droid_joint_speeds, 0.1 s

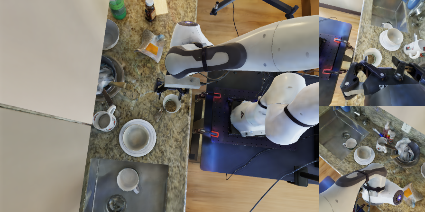R joints -8 -6 -13 -148 42 125 30, 403 -29 325, 8 59 -80, 98 8 16, 88. Camera 431 149 1181, 1 -16 -99, -99 -10 0

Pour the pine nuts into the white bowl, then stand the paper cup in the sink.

[-0.22, 0.26, -0.26, 0.00, 0.27, -0.30, -0.23, 0.00]
